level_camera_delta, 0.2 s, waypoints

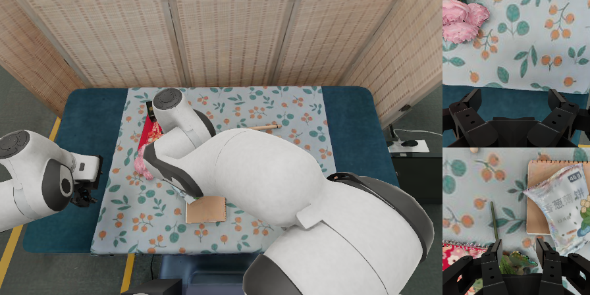R -129 759 317, 0 100 0, 8 0 -100, 44. L -414 726 187, 0 100 0, 3 0 -100, 85. Camera 878, -1 91 41, 100 1 0

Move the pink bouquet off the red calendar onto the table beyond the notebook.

R472501543500488500501 L500500500500500500500
